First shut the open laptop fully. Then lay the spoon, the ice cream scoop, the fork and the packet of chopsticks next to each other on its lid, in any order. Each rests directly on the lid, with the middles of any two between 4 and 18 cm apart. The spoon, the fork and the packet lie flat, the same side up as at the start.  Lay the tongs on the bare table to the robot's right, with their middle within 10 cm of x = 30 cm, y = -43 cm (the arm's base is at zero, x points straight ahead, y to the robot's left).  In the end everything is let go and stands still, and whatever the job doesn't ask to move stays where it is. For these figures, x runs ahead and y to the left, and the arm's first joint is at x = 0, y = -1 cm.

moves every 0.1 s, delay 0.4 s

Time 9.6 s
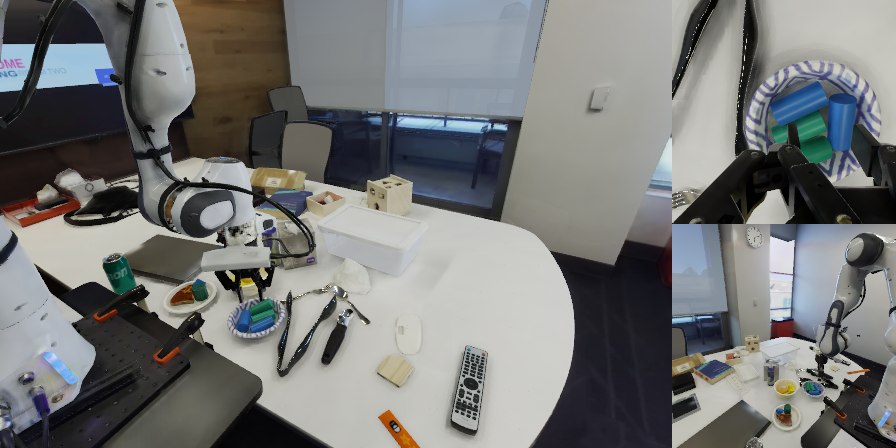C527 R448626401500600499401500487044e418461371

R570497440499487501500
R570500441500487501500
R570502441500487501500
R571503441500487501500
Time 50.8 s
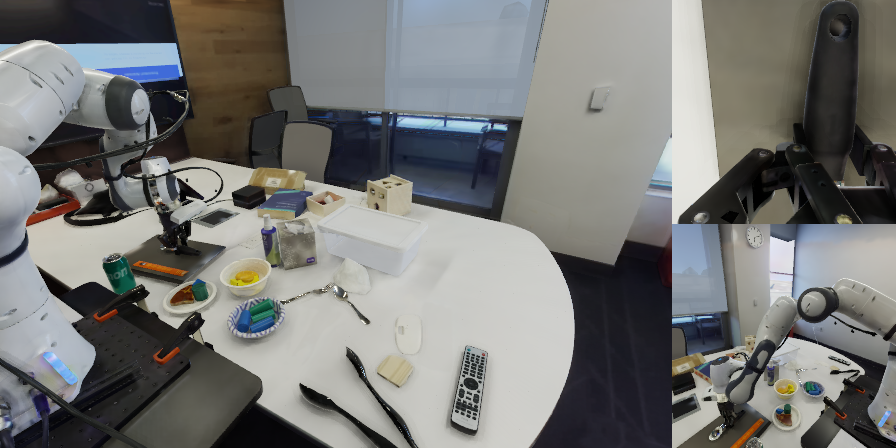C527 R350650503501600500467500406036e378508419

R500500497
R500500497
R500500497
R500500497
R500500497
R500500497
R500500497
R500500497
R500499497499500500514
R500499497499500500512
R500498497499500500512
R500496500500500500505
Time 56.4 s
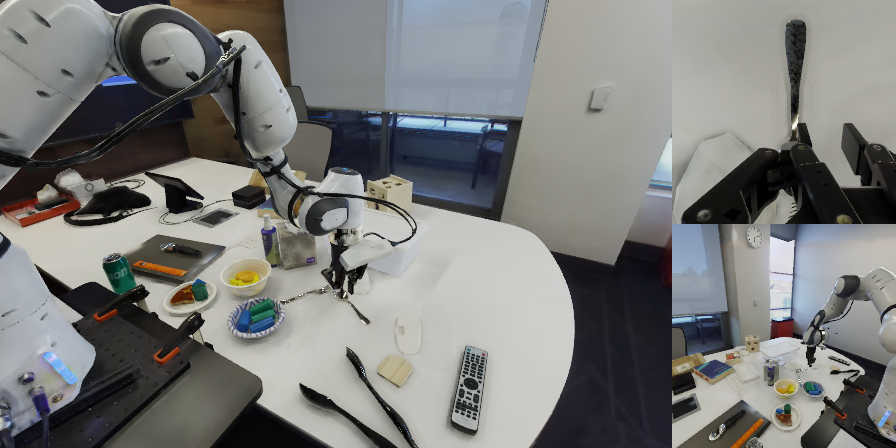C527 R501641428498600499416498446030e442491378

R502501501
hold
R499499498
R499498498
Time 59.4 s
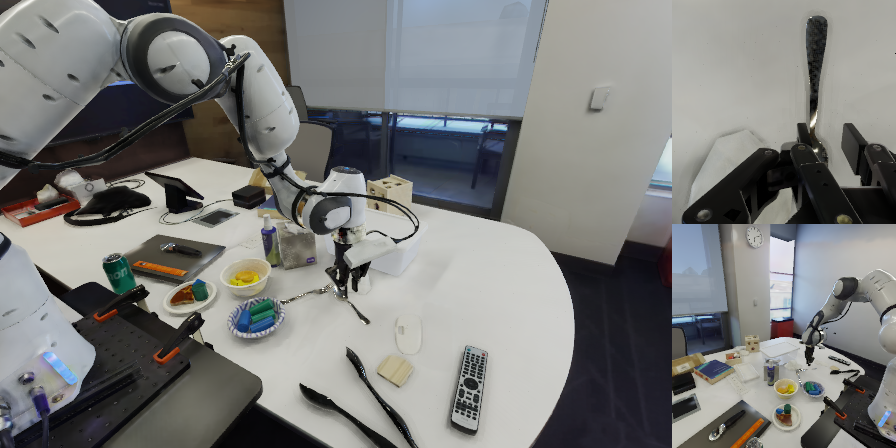C527 R504642430500600499416499445030e442493379

R511525507502499498500
R513522508502499497500
R513518508502500497500
R513516508502500497500
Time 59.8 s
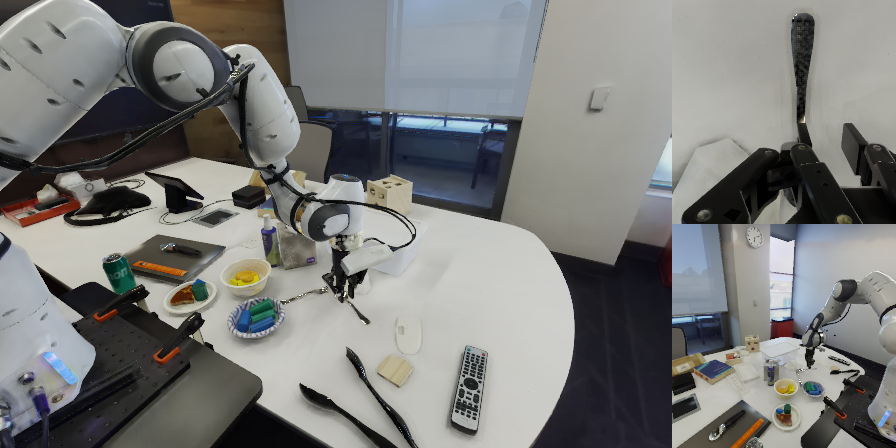C527 R501647429497600498416496445030e443496380

R513514507502500497500
R512513507502500497500
R512512507502500497500
R511511506502500497500
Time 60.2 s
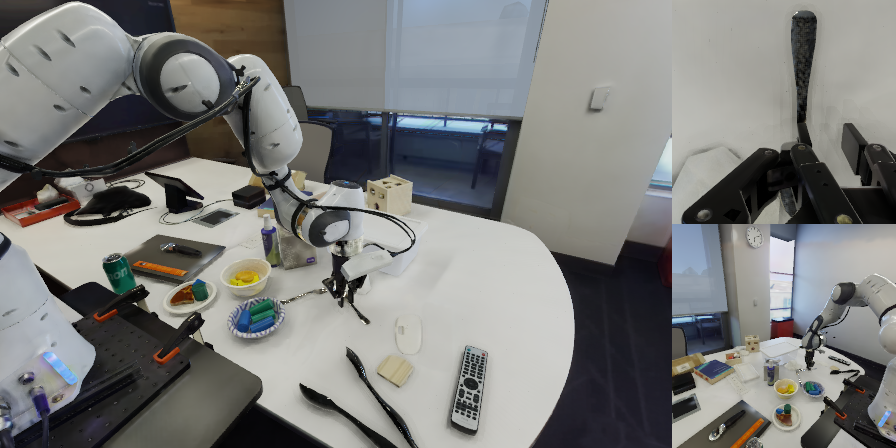C527 R501650429497600497416496445030e444498380

R511511506502500497500
R511511506502500497500
R510510505502500497470
R507508503501499498470
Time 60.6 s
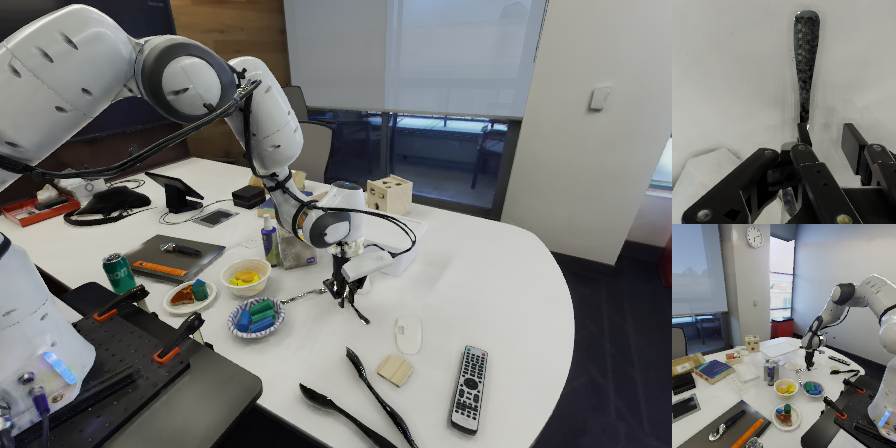C527 R501651429497600498416496445030e444500380

R505505502501499499473
R502501501500499500483
R501499500500499500490
R499499499500499500490
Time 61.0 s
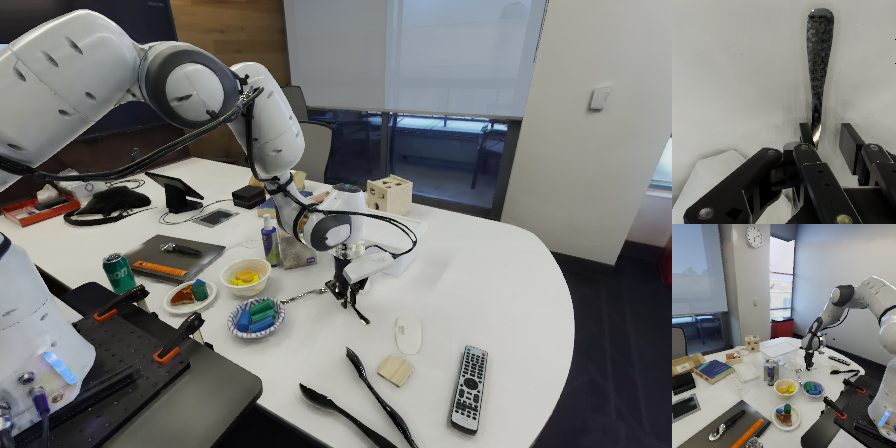C527 R503653431499600500416499445018e444501381

R498499499500499500490
R498499499
R498499498
R498499498
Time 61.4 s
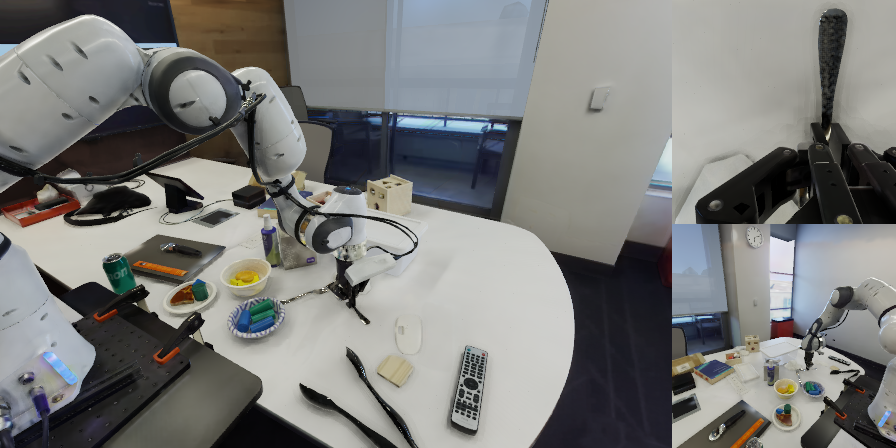C527 R504654431500600500416500445010e445503381

R498499498
R498499498
R498499498
R498499499
R498499498
R498488498
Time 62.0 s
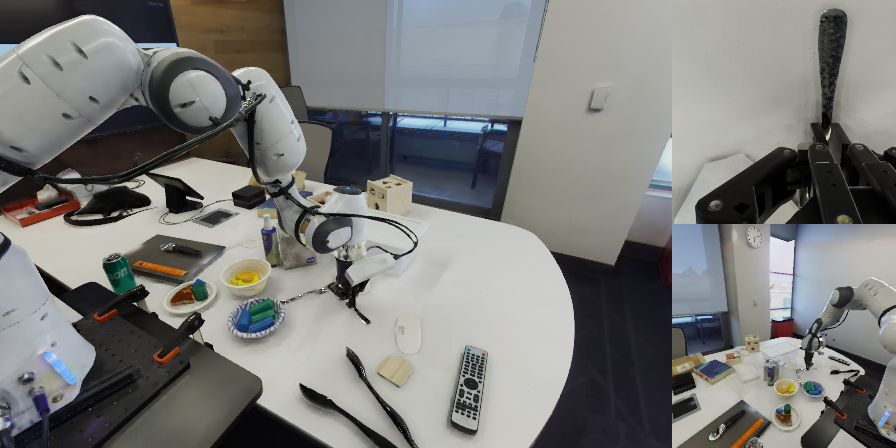C527 R504654431500600500417500445010e445502381

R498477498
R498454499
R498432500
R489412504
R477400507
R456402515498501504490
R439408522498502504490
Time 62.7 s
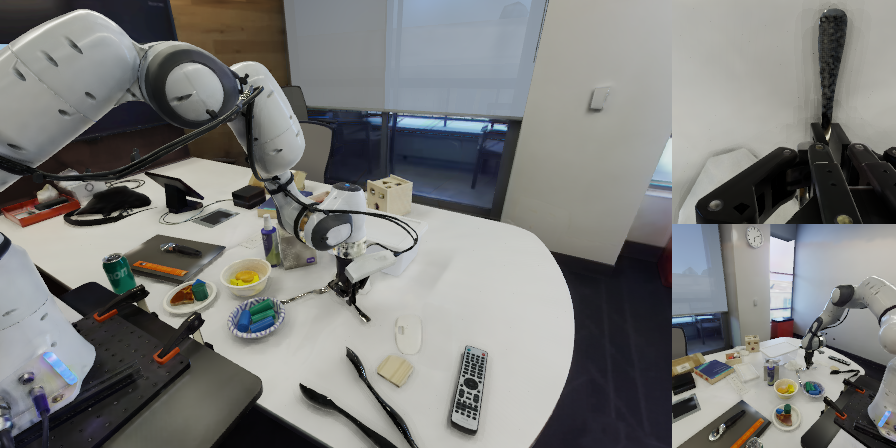C527 R506648432502600501417502444010e443497380

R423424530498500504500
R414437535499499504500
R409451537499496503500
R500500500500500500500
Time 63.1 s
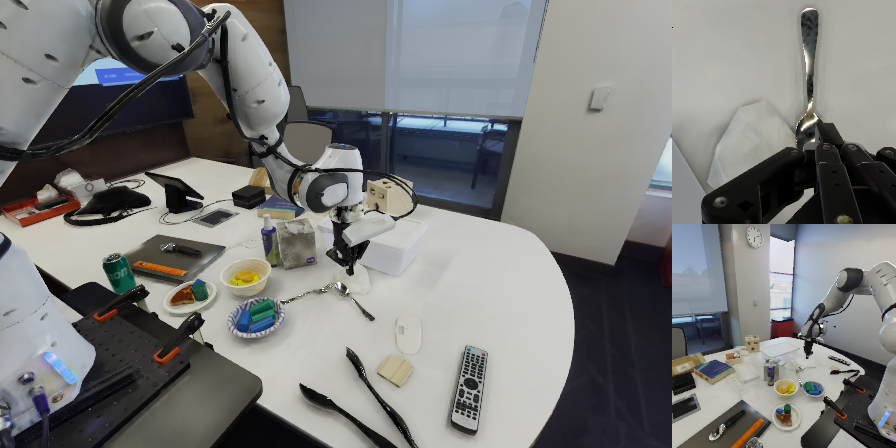C527 R501622437503600501418503443000e434480377

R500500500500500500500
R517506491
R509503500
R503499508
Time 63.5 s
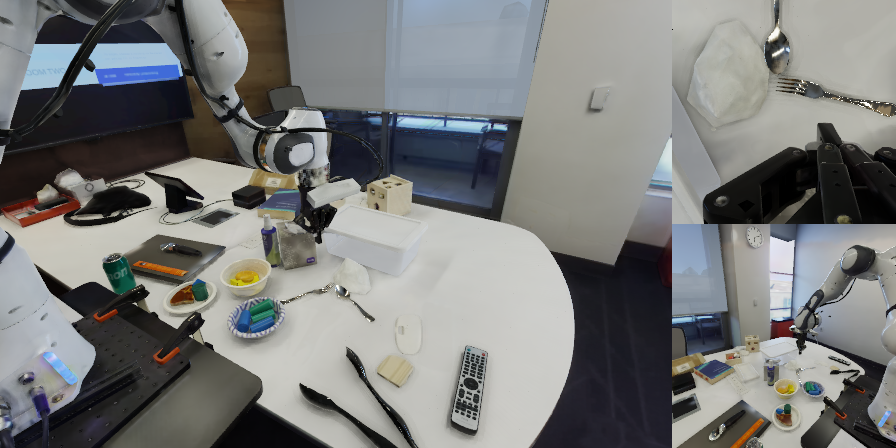C527 R479608448502600501421502438000e424468377

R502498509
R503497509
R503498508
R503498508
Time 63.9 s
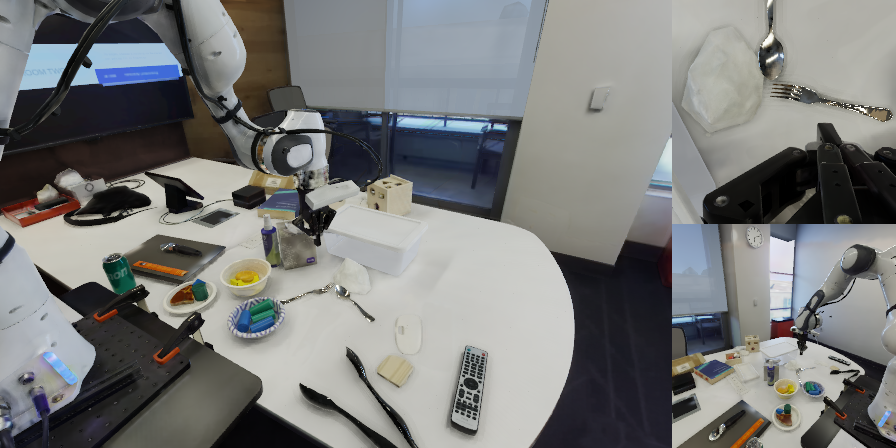C527 R483610444502600500420502440000e423468377

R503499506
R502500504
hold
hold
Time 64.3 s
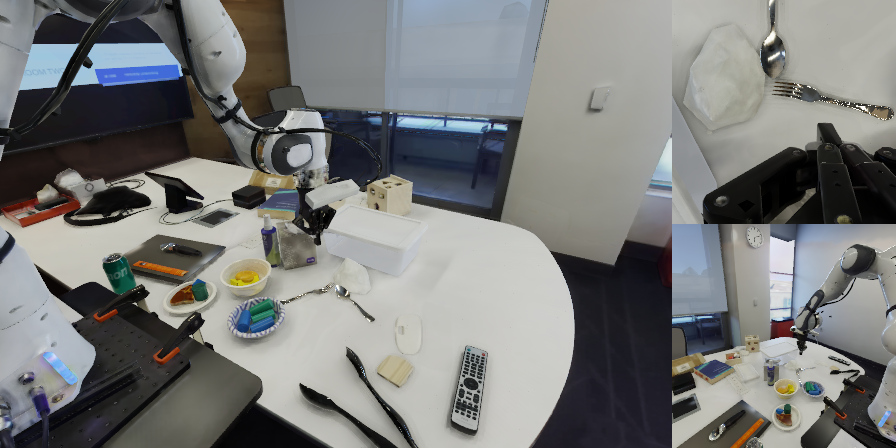C527 R483610445503600501420503439000e423468377

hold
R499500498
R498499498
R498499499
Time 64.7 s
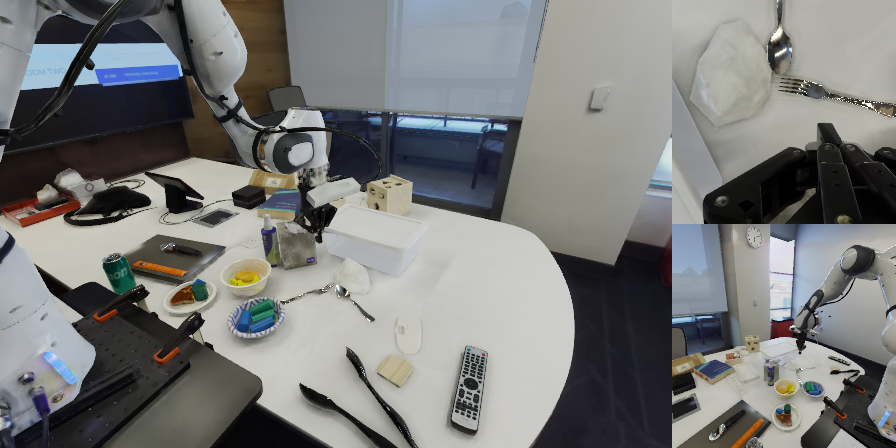C527 R483610446503600501421503439000e424468378

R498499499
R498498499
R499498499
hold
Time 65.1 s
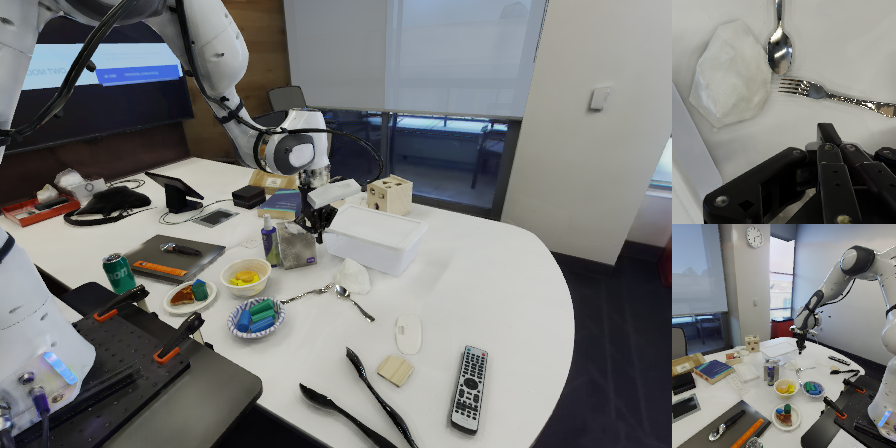C527 R484610446503600501420503440000e424469378

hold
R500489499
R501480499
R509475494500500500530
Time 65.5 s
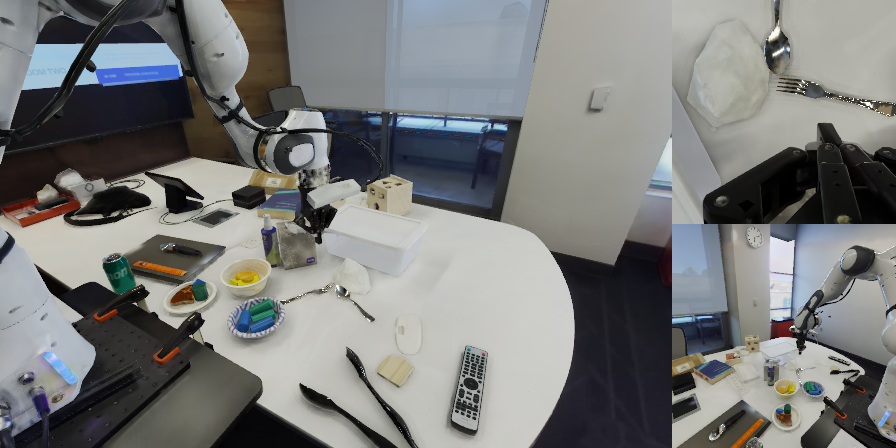C527 R483610446502600501420502440000e424468377

R517473488500500500530
R532490479500500500527
R543508473500500501518
R545538472500499501509
R545562475
R537580484
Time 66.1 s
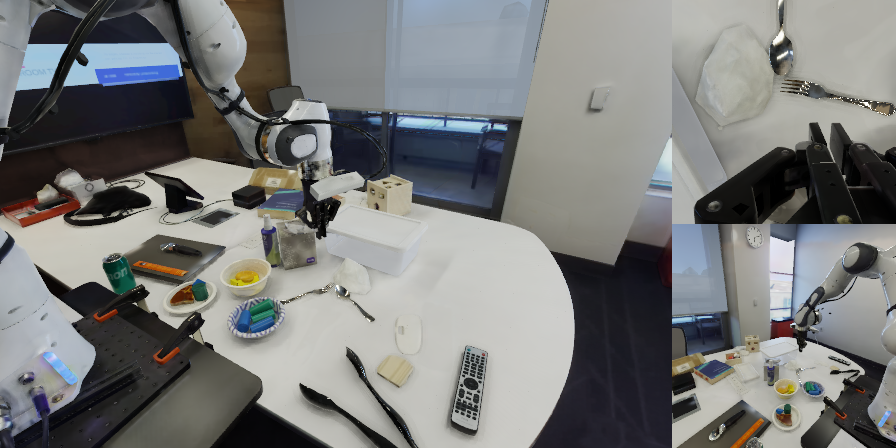C527 R488604444502600501420502440021e425468375

R532589492500499500500
R525581499
R522569502
R519551503
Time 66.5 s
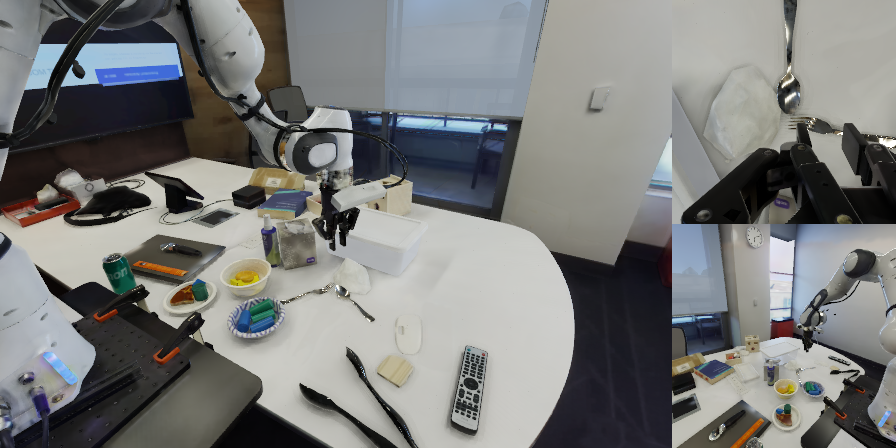C527 R499614435499600500420499440030e431474374

R518536503501499497500
R516524502501499497500
R514517502501499497500
R511512501501499497500
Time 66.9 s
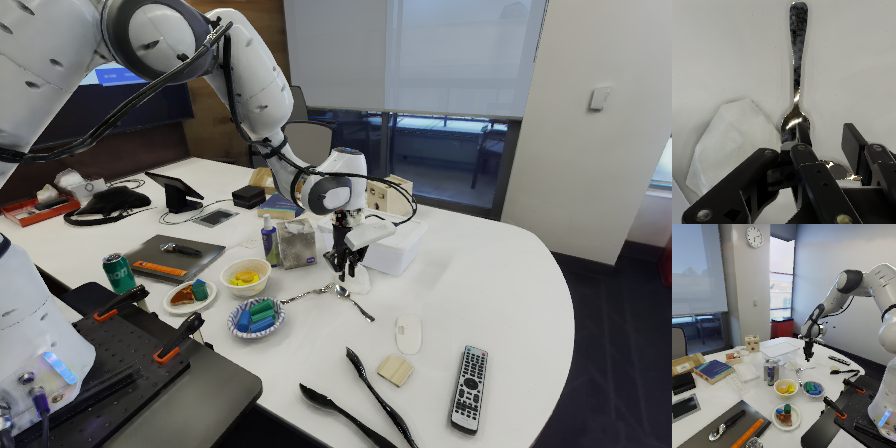C527 R503635433497600500420497440030e440488378

R508509501500499497500
R506508501500499497500
R506507501500499497500
R505506501500499497500
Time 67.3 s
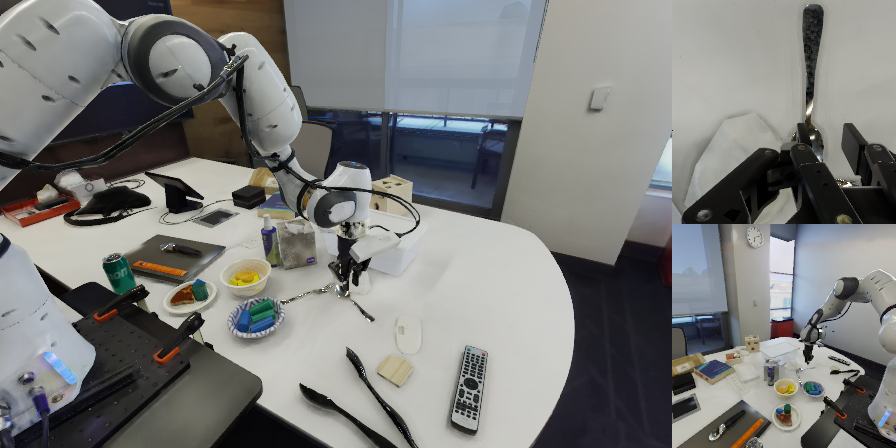C527 R505640434497600500420497439030e442493379

R505506500500499497500
R505506500500499497500
R504505499
R503503499
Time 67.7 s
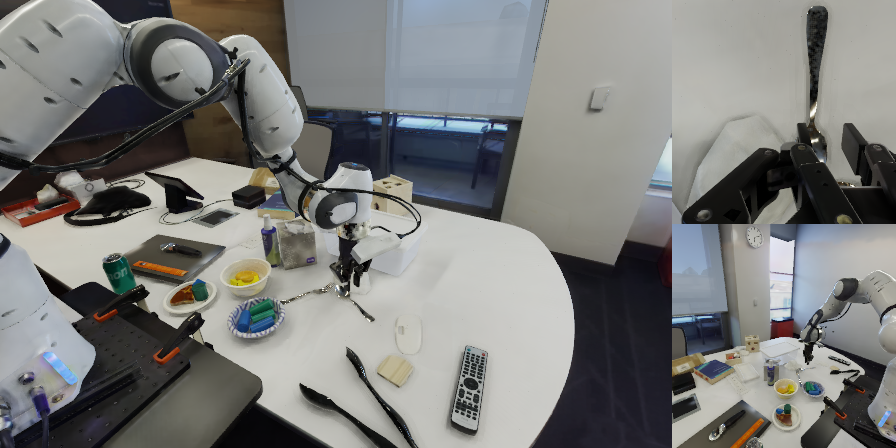C527 R505640434497600501420498439030e443494379

R502501500
hold
hold
hold
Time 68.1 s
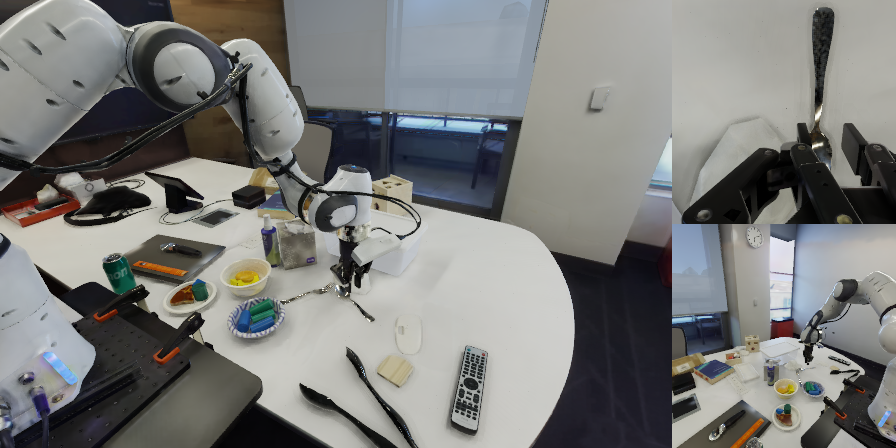C527 R506642434499600501421500439030e443495379

hold
hold
hold
hold
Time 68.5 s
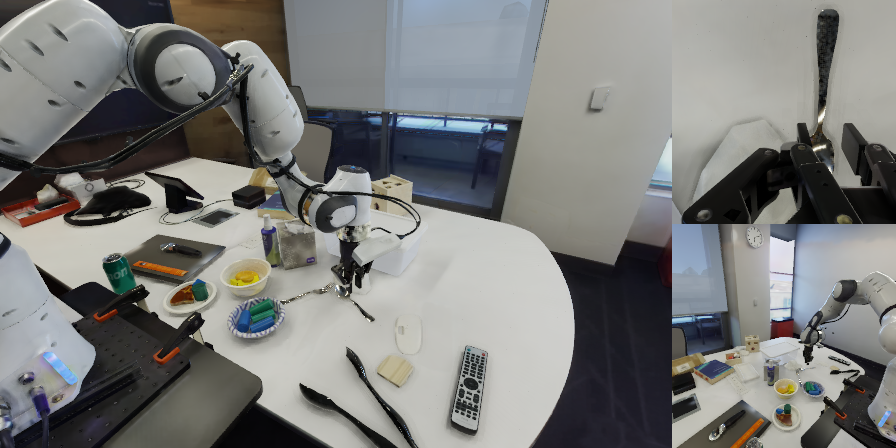C527 R507642434499600501421500438030e443496379

hold
hold
hold
hold
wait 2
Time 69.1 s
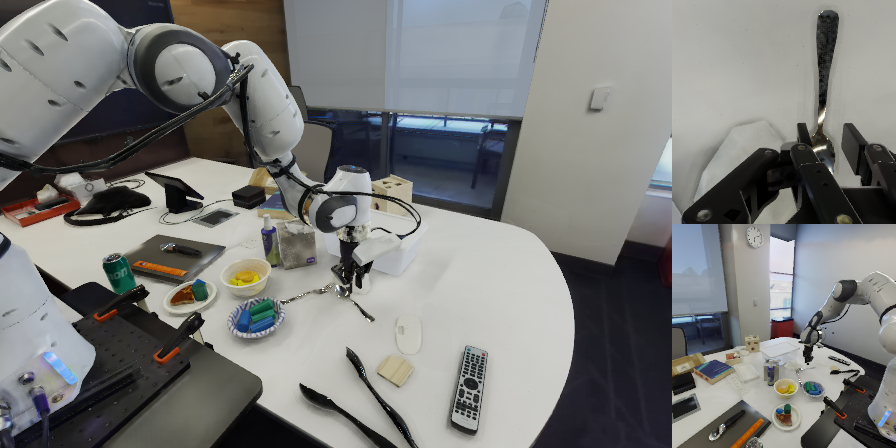C527 R507642434500600501421500439030e443496380

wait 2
R498507497
R497515495500502500500
R497523495
R498529495
R500528498
R502525500
R505519502
R506515503
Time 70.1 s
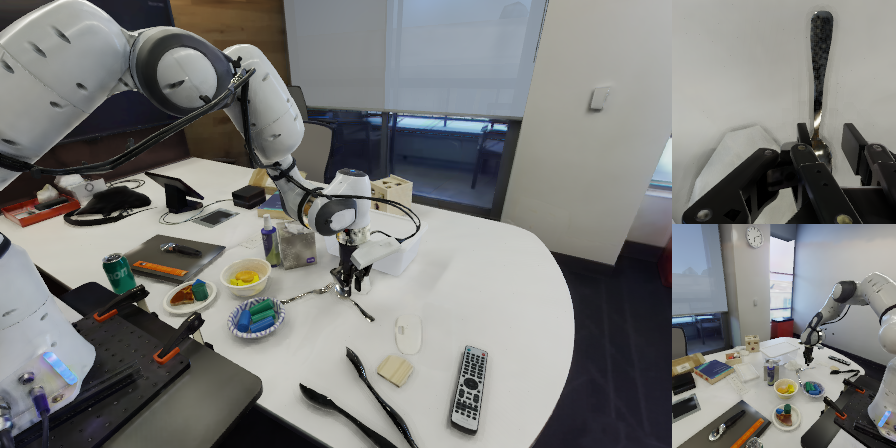C527 R506645433499600500420499440030e443498380

R507511504
R506509504
R506507503
R506506503
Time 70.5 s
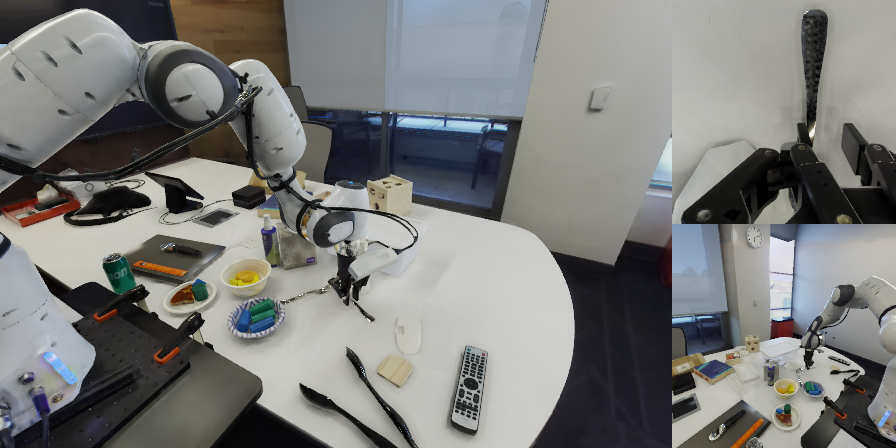C527 R504651432498600500420499440030e444501380

R505505503
R505505503
R505504502
R504504502
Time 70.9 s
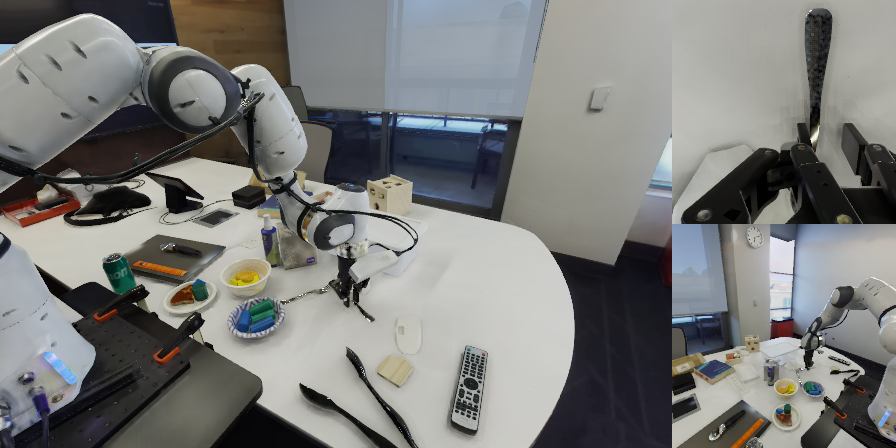C527 R505652432498600500420499440030e445503381

R503503501500500499470
R502502501500500500470
R501500501500500500474
R500499500500500500483
